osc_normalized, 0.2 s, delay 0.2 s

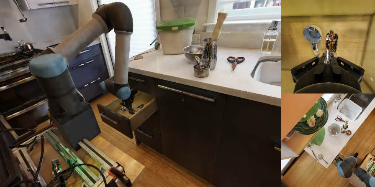R 405 85 -278, 6 0 -100, -100 0 -6, 9. Camera -165 -643 369, 60 62 -51, 65 -74 -13

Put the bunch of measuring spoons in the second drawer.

[-0.004, -0.002, 0.001, -0.010, 0.011, 0.001, 0.33]
